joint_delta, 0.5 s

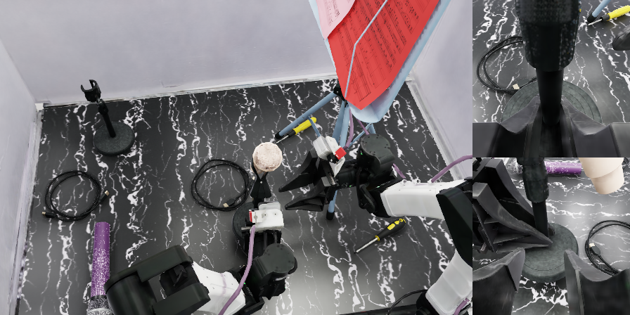R joints 19 97 40 55 -76 1, 278 -41 164, -9 100 -2, 100 8 -3, 39. L joints -68 98 33 55 -66 -9, 265 28 115, 100 -4 -7, -4 -100 0, 17. Camera -176 141 991, 56 -8 -82, -14 -99 1

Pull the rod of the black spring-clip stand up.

R500500500500500500499 L499675487681516508483
